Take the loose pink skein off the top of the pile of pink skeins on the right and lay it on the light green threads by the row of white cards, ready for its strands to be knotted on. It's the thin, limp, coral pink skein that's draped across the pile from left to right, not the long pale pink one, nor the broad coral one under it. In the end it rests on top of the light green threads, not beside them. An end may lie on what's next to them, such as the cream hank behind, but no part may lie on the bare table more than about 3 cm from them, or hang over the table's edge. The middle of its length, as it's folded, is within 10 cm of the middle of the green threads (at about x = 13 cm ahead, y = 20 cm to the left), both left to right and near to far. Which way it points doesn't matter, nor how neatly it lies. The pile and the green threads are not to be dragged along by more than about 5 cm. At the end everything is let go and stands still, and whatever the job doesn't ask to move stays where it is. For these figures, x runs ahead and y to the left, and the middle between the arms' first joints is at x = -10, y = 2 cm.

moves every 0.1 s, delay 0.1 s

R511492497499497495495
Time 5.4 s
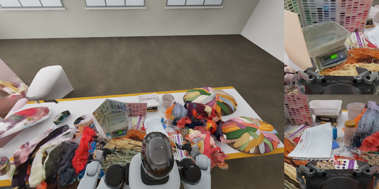C548 R590790364471560575594504533102e586753221 L429788353517559579598502478101e415714209

R521484495497494490495
R528479494496492487491e551473497
R527479493497492486494e551467497
R530483491496492485491
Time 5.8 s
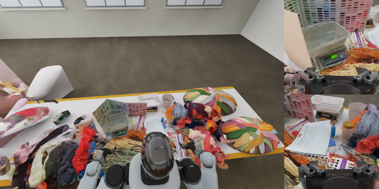C548 R600782362475567570590490542093e600746222 L429788353517559579598502478101e415714209

R529483492496492487494
R531484493496492487491
R532486492496492486494
R533489492496492486491e527465500
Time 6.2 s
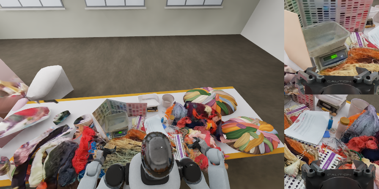C548 R611775359480575563581476554084e614735223 L429788353517559579598502478101e415714209

R534491492496492486493e524465500
R536496491496492485491
R535497491496492485494
R534499490495492486492
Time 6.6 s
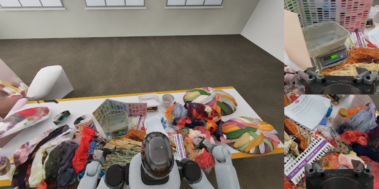C548 R623773357488580559569464563076e621725224 L429788353517559579598502478101e415714209

R535499491496492486494
R535499491496492487492
R535499491495492487494
R535499491496492486492
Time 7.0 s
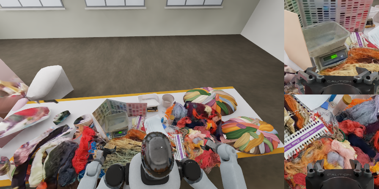C548 R636772354498584554552455573067e625718224 L429788353517559579598502478101e415714209

R535500491496492487494
R534500491496493487492
R535500491496493487495
R520500494498496493500
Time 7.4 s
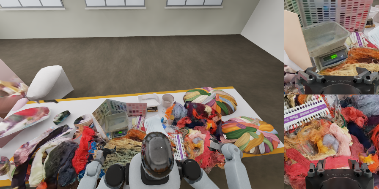C548 R650772351508586550534451580059e628713225 L429788353517559579598502478101e415714209

R519500496498497494495
R521500495498495492495
R522499495498495492500
R513500496498498496500
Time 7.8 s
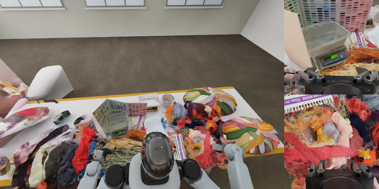C548 R658772349515586548523450583053e628710225 L429788353517559579598502478101e415714209

R511500497499498496495
R511500497499498496495
R511500497499498496500
R509500498499498497500
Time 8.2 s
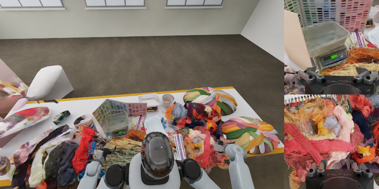C548 R663772348518586548517450585049e628709225 L429788353517559579598502478101e415714209

R507500498499499498500
R508499498499499497500
R507499499499498497500
R506500499
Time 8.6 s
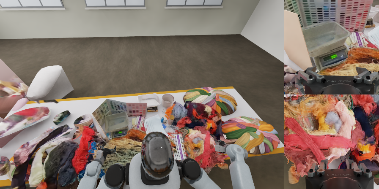C548 R665772348520586547513450586049e628708225 L429788353517559579598502478101e415714209

R506500499500499498500
R505500499
hold
hold
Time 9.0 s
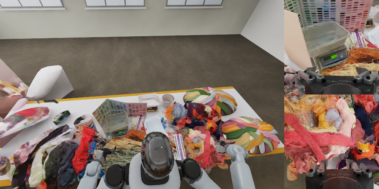C548 R667772348522585547511450586048e629707226 L429788353517559579598502478101e415714209

hold
R499509496493495499500
R498518494486490498500
R498522494484489497500
R499523493484489497500
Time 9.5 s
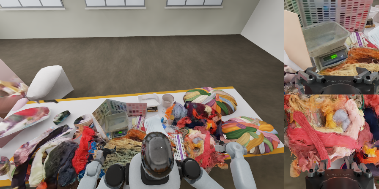C548 R667776347520590539502460592048e633704229 L429788353517559579598502478101e415714209

R498521493485489498500
R499517495487491498500
R499514495490493498500
R499509497494496499500
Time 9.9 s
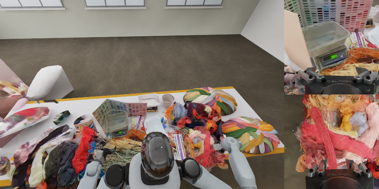C548 R666783345519595524487478597048e640699238 L429788353517559579598502478101e415714209

R499507497495497499500e506489510
R500507497495497499500e507488511
R500506498495497499500
R500506499495497499500
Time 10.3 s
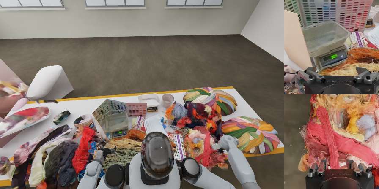C548 R665787343520596518482486597048e643696242 L429788353517559579598502478101e415714209

R500505499495496499500
R500506498496496499500
R500506497496497499500
R499504498
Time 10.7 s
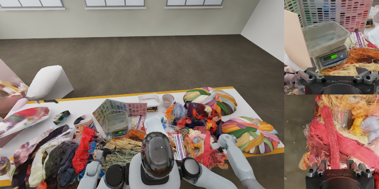C548 R665789343521597513476492597048e644695246 L429788353517559579598502478101e415714209

hold
hold
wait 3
R504514502
R508527505
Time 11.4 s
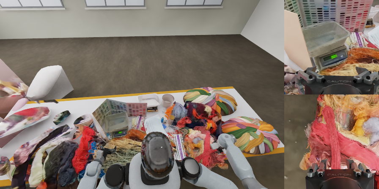C548 R666791343521597512476493597048e645695248 L429788353517559579598502478101e415714209

R507527504
R505519502
R504516502
R503516501e502507505
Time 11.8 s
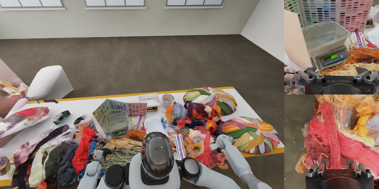C548 R668800345521597512476494597048e647695252 L429788353517559579598502478101e415714209

R502509501500501500460e501507502
R500502503501501501460
R500499503501500500462
R500499502501500500481
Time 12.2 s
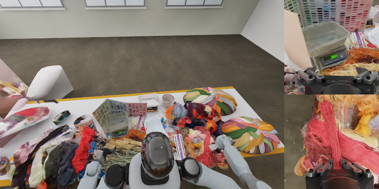C548 R669803344521597511476494597017e648696253 L429788353517559579598502478101e415714209

R500499502501500500487
R499499502501500500487
R499499502500500500487
R497481502503500507490
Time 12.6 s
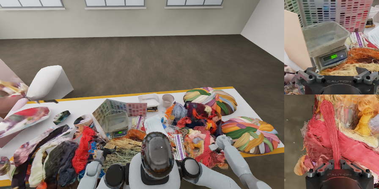C548 R669803344521597511476494597014e647697252 L429788353517559579598502478101e415714209

R496463502506499514490
R501452503508500514490
R497452504508501513490
R490449506508501512490
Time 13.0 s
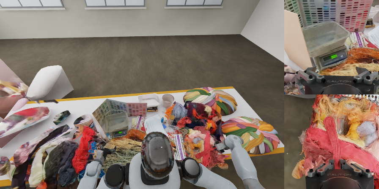C548 R665789345501598518477483596014e644698245 L429788353517559579598502478101e415714209

R485446506508501512490
R478447508508502511490e494485490
R475449509507503510490e494480491
R469454508505502509490
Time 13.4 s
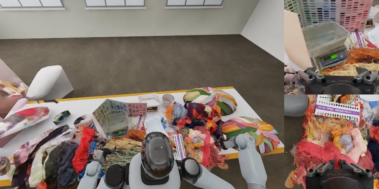C548 R656768348484594529484468593014e641696240 L429788353517559579598502478101e415714209

R466457508505502507490
R462460509504503506490
R458460510504503505490e494487493
R475476506503501502490e496488495
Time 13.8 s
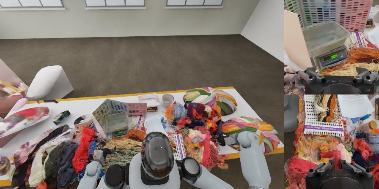C548 R641750351474590536493461592014e639693238 L429788353517559579598502478101e415714209

R493494500
hold
hold
hold
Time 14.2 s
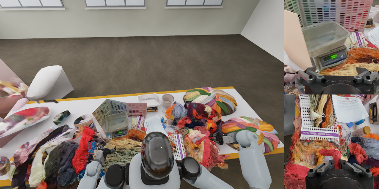C548 R637746352474589538493459591014e639691236 L429788353517559579598502478101e415714209

hold
hold
hold
hold
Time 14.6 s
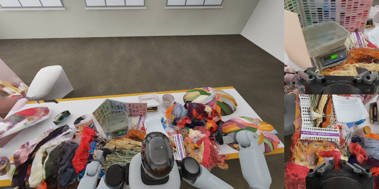C548 R637746352474589538494459591014e639691237 L429788353517559579598502478101e415714209

R485500501499499503506
R470500503498499506500
R464500503497498507500
R464500503497497507500
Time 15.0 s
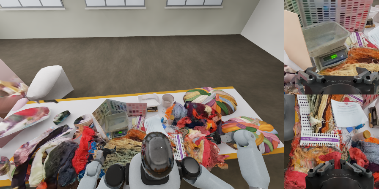C548 R629746353469588536496461592014e639691237 L429788353517559579598502478101e415714209

R463500503497497506500
R464500502497498506500
R463500502498498506500
R463500503498498506500
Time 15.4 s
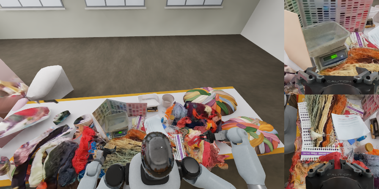C548 R615746353460586532497464593014e641690240 L429788353517559579598502478101e415714209

R463500502497497506500
R464501502497497506500
R463500502498498505500
R464501501498498505500
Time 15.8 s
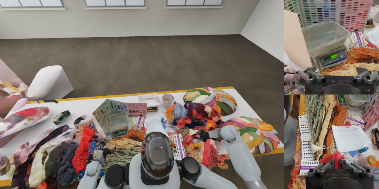C548 R601746354452583528498467595014e643691244 L429788353517559579598502478101e415714209

R463500500497497505500e508509513
R462501500497497504500e509510516
R462499500498497504500
R463500500498498504500
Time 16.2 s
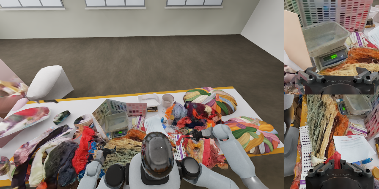C548 R586746354446581523497471596014e646693249 L429788353517559579598502478101e415714209

R463501500498498504500
R463502499498497503500
R464507498497497503500
R464511498497497503500e509508523
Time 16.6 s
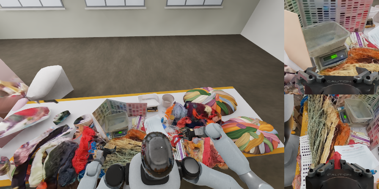C548 R572747354442579520497474596014e649694256 L429788353517559579598502478101e415714209

R466512497497497502500e508509523
R467513498498497502500
R468517498498497502500
R469519497497498502500
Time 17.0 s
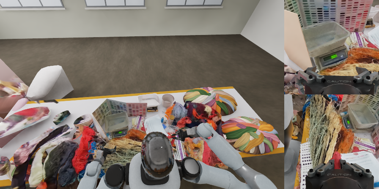C548 R557753354439578515494477597014e652696267 L429788353517559579598502478101e415714209

R469520496497498502500
R469522496497497502500
R471522496497497502500
R472522496497498501500
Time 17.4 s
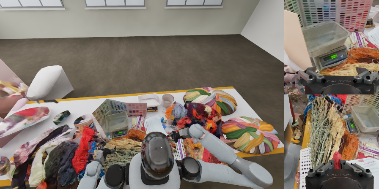C548 R546760354437576511493480598014e654696278 L429788353517559579598502478101e415714209

R471522496497498501500
R471521495497498501500
R471522496497499500500
R470522495497498500500
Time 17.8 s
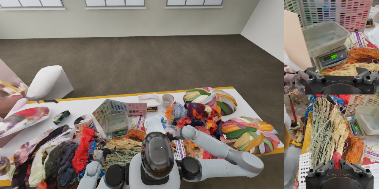C548 R535769353436576508492483598014e654697292 L429788353517559579598502478101e415714209

R470520494497498500500
R473522496e492499543
R472524496498499500500e489497546
R475522497498499500500
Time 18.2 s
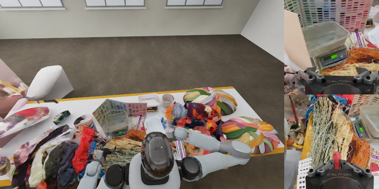C548 R523778351436576505491486599014e651700309 L429788353517559579598502478101e415714209

R475523497497500500500
R475526496497500499500
R475525495497499499500e479501545
R474524495e476499545
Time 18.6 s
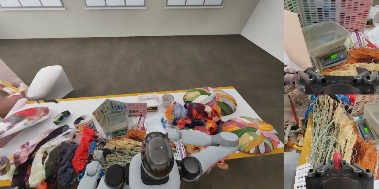C548 R512787350436577503490489599014e644702326 L429788353517559579598502478101e415714209

R474523498498500500500
R474522497
R472522497497500500500e468504540
R470520497e463501542
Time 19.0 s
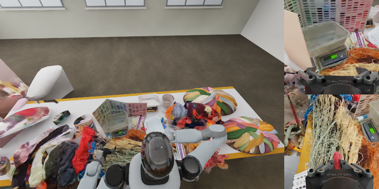C548 R501796348436576500491492599014e634705342 L429788353517559579598502478101e415714209

R472519500499499499500
R471518498498500499500
R469518498497500500500e461507531
R469517498e459501530
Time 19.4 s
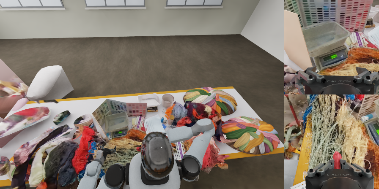C548 R489803346436577498491495599014e619708355 L429788353517559579598502478101e415714209

R470517501499500499500
R468515499
R467513498e458504521
R466511498e455498520
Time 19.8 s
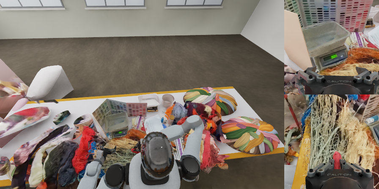C548 R476810345436577496491498600014e604711364 L429788353517559579598502478101e415714209

R467510501
R469509501
R480506500e474498508
R483503500e476494507
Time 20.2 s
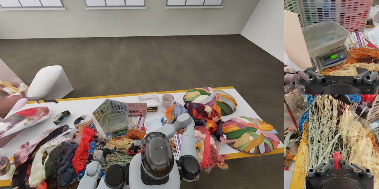C548 R464813343436577496491498600014e589713370 L429788353517559579598502478101e415714209

R485503502
R484503501
R486502501
R488501500
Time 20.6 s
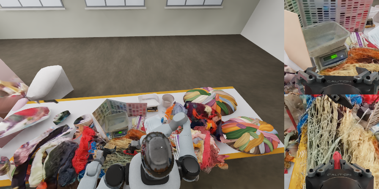C548 R458815343436577496491497600014e581712371 L429788353517559579598502478101e415714209

R490501501e488497503
R492501500e489495503
R493501502
R494501502
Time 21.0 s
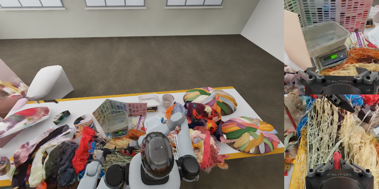C548 R455815342436577496491498600014e577713372 L429788353517559579598502478101e415714209

R493500502
R494500501
R496500500
R498500500
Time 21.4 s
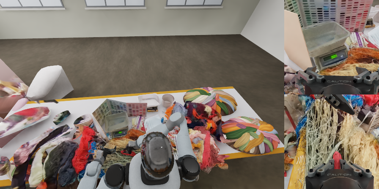C548 R453816342436577496491497600014e575713372 L429788353517559579598502478101e415714209

hold
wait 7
R500500500499500500535
R500500500499500500535
R500500500500500500526
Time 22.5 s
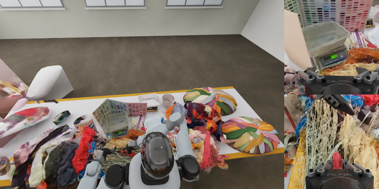C548 R452816342436577496491498600030e574713372 L429788353517559579598502478101e415714209

R500500500500499500509
hold
hold
hold
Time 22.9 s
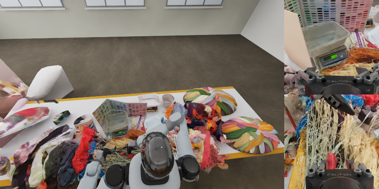C548 R452816342436577495490498600048e575713372 L429788353517559579598502478101e415714209

hold
R506484501
R513468501
R515459501
